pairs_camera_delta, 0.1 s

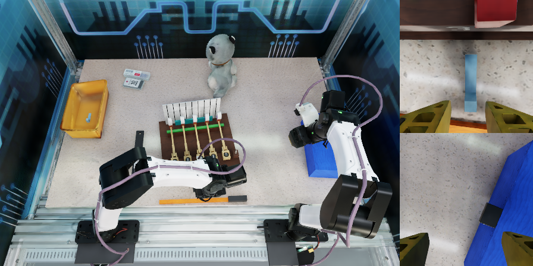R 354 12 941, -4 16 99, 94 -33 9, 61. L 24 199 961, -6 32 95, 99 -12 10, 27. Camera 956, 0 -50 -87

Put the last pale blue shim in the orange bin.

R: position x=-9 y=-6 z=-13 rotation rx=-1.0 ry=-7.1 rz=-2.5 grip=-1 | L: position x=+1 y=+3 z=+4 rotation rx=-0.1 ry=+0.2 rz=-0.3 grip=+1
